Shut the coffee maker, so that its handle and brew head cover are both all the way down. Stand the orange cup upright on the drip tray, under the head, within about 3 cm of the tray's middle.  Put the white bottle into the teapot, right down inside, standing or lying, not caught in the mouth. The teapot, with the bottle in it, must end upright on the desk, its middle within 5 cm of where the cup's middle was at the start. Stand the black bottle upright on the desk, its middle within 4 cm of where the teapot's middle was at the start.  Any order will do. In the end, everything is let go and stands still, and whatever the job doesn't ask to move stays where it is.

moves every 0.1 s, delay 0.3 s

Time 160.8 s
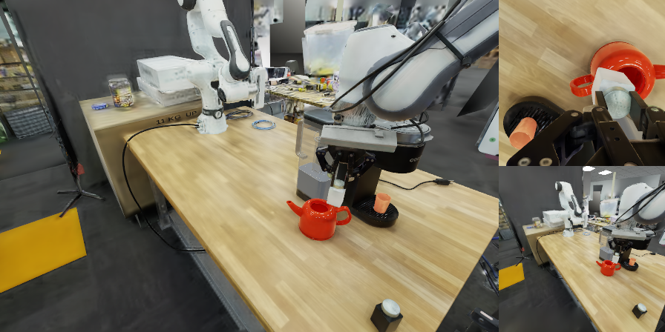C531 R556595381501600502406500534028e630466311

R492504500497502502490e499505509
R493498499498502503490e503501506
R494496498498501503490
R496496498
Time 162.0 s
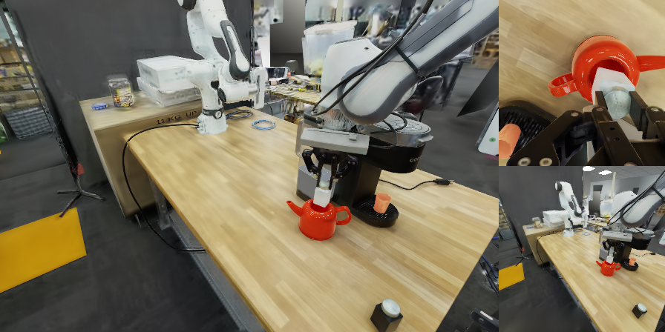C531 R550601386500600500408500540028e624472317

R502499499
R502500498
R502500498
R502501498
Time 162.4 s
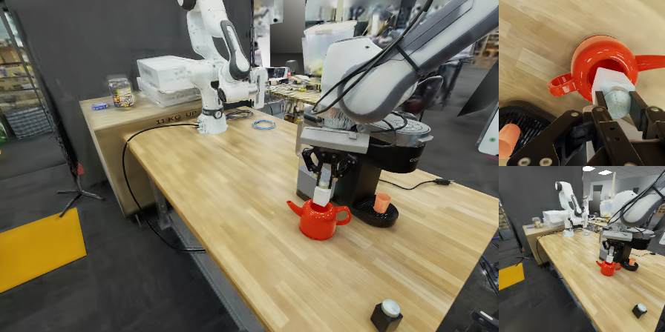C531 R550600386500600500409500540028e625472317

R502500498
hold
hold
hold
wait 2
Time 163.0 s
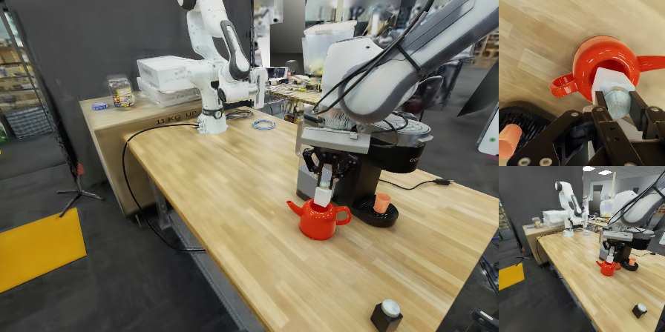C531 R550600385500600500409500540028e625472317

R498503501
R496505502
R496507502
R496509502
R496509502
R496509502
R496508503
R496507503
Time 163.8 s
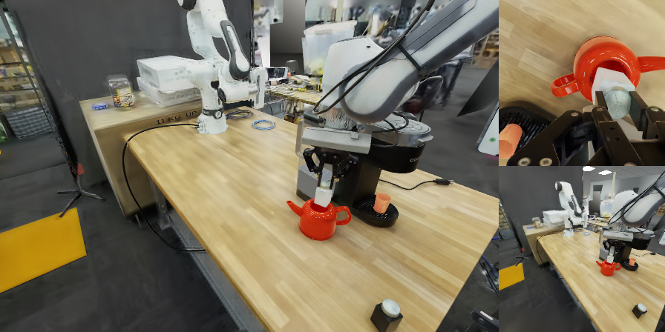C531 R551600385500600499408500540028e625472317

R495507503
R495507503
R495506504
R495504504
R494502505
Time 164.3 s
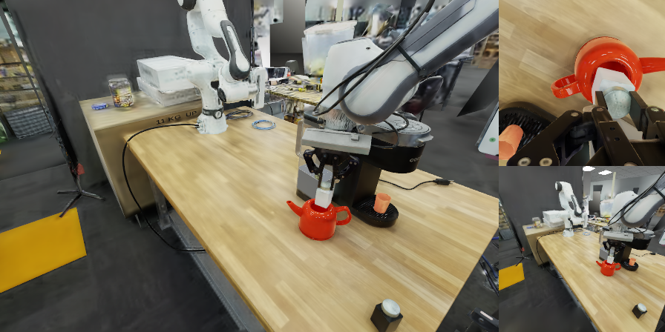C531 R551601385500600499408501540028e625472317

R495501504
R496502503
R498505501
R500507500
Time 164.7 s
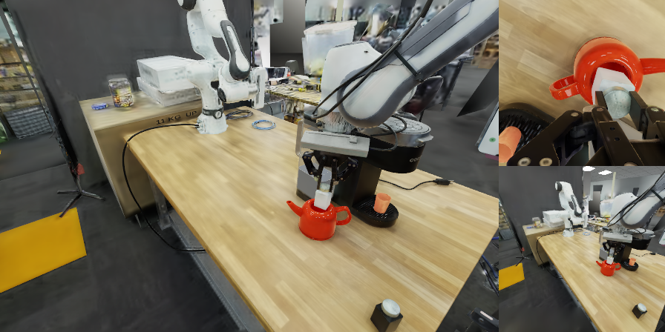C531 R550602385500600499408501540028e624473318

R500509500
R500508500
R500508499
R500508499
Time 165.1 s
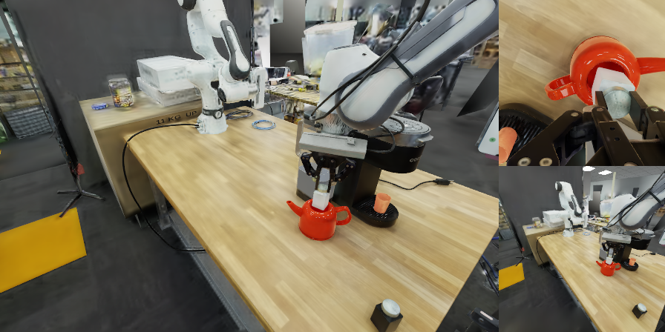C531 R550604386500600500408500540028e623474318

R500507499
R501508499
R501508499
R501508499
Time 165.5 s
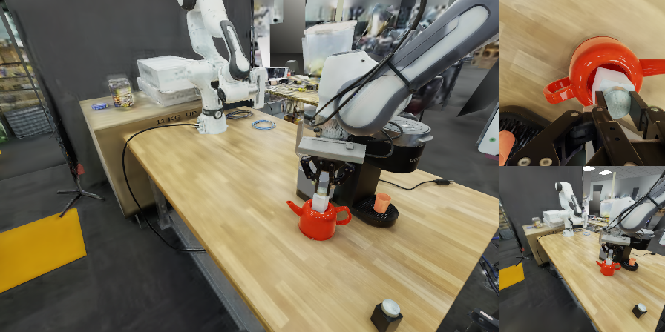C531 R550606386500600500408500540028e622475319

R501508499
R501508499
R500508499
R500508499
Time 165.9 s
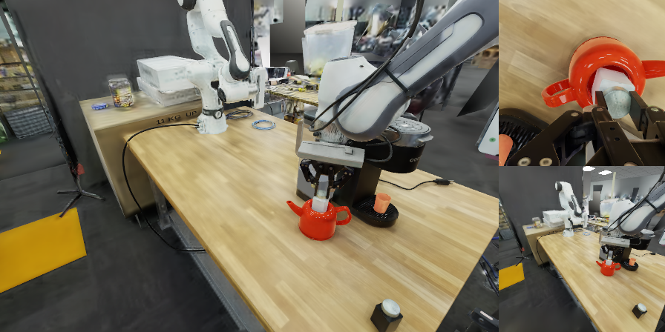C531 R550609386500600500408500540028e621476320

R500508499
R500508499
R500508500
R500508500
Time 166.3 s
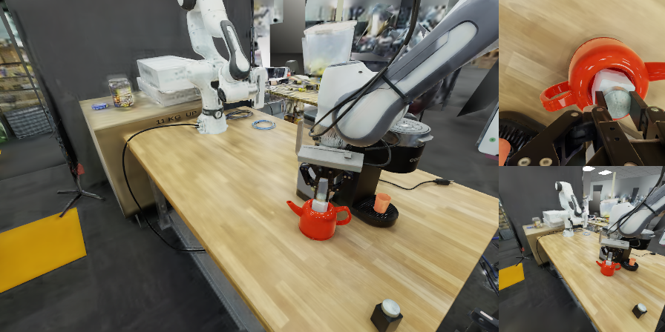C531 R550612386500600500408500540028e620477320

R501508500
R501508500
R501509499
R500508499
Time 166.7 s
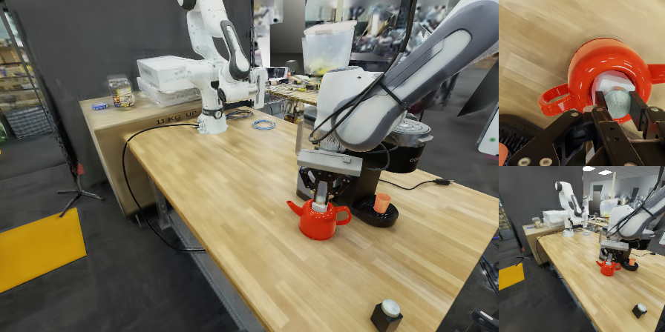C531 R550614386500600500408500540028e619478321

R500505499
R500502500
R500499500500500500514
R500498500500500500513
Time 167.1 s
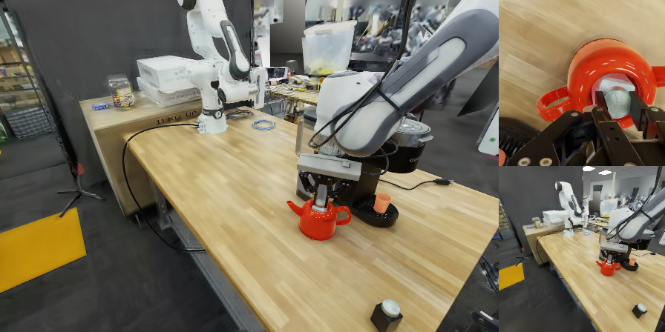C531 R550617386500600500408500540028e618479322

R501498499500500500513
R501498499500500500506
R502499499
R502499499
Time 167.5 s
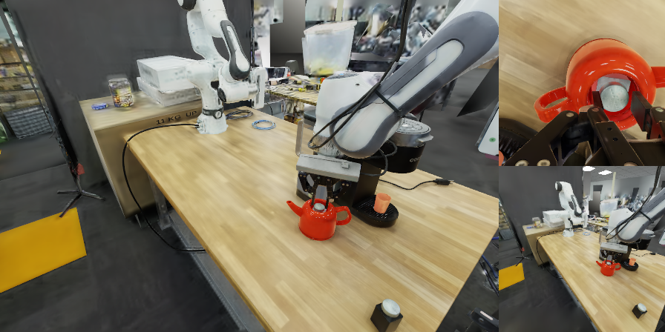C531 R549617386500600500408500540038e618480322

R502499499
R502499499
R502499499
R502499499
R502499499
R502499499
R502499499
R502499499
R502498499
R501498499
R501498499
R502487498
R503476498
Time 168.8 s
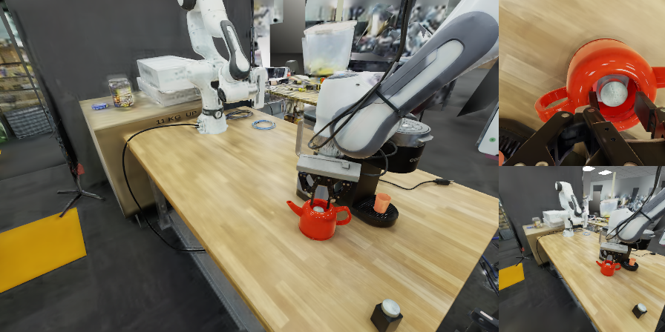C531 R550617386500600500408500540041e618479322

R508459493500500500520
R514445488499500499520
R520439483499500498536
R524438481499500498527
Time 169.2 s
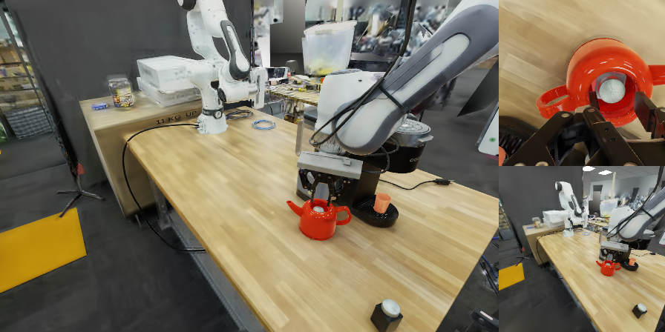C531 R549614386499600500408499540042e620477321

R524449482499500498528
R522460484499500498520
R516477489500500498511
R511490494
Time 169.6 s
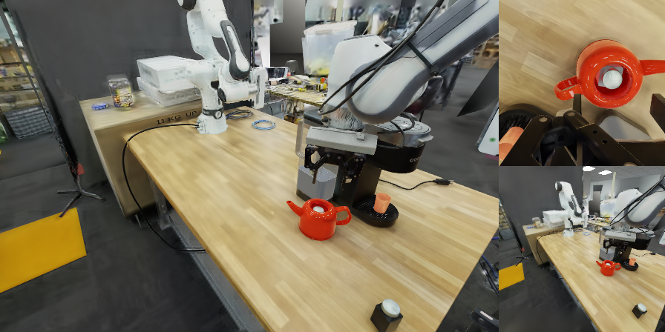C531 R552597382498600500408498540073e628469314

R507498498
R505502500500500497500
R503502502
R502501503
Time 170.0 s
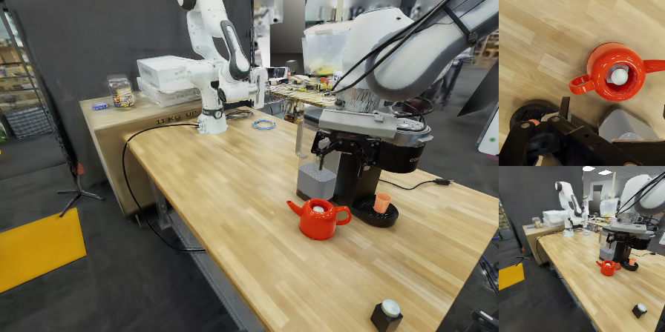C531 R556589379498600500408498540088e634464309

R501500503
R499500503
R498499502
R497499502
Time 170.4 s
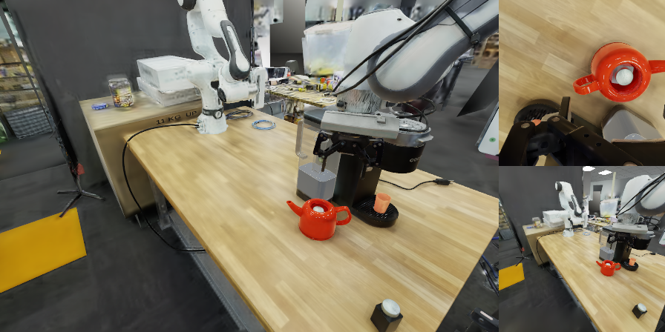C531 R558589378499600499408499540088e634464309

R497500502
R498501502
R498502502
R499502501
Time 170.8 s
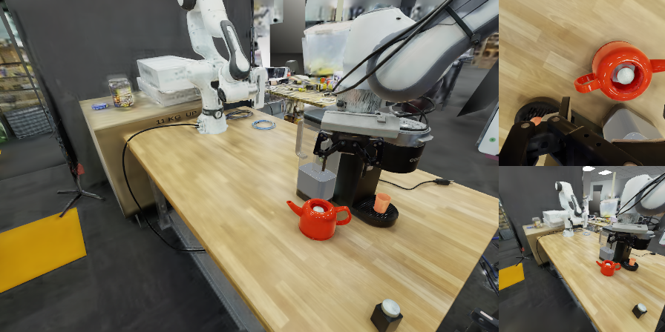C531 R558589379500600500408500539088e634464309

R499502501
hold
hold
hold
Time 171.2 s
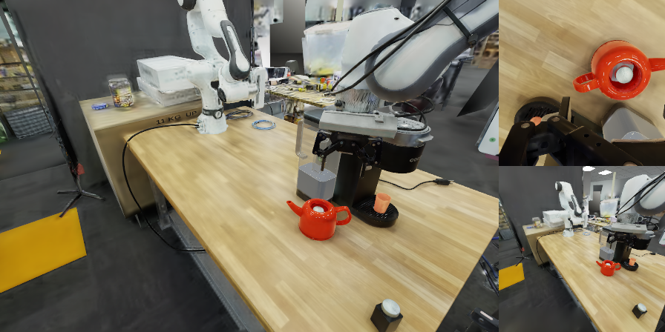C531 R557589379500600500408500540088e634464309

hold
hold
hold
hold
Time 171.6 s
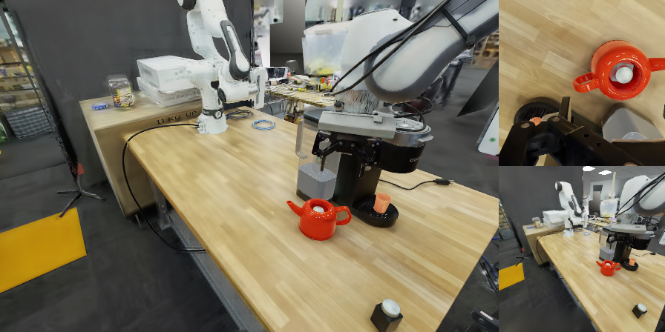C531 R557589379500600500408500540088e633464309

hold
hold
hold
hold
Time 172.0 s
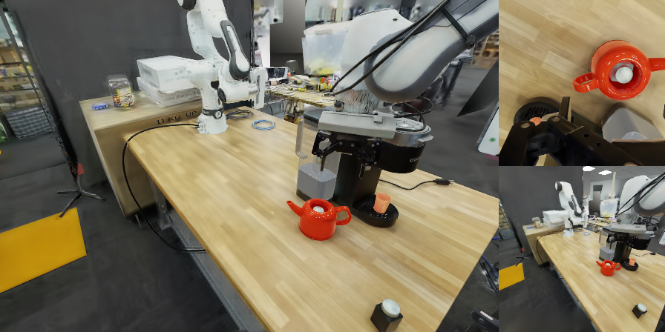C531 R557589379500600500408500540088e633464309

hold
hold
hold
hold
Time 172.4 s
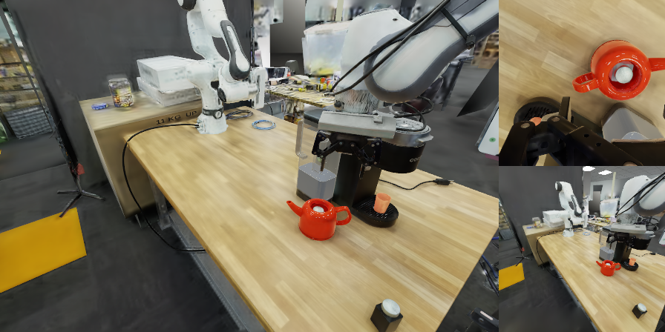C531 R557589379500600500408500540088e633464309

done
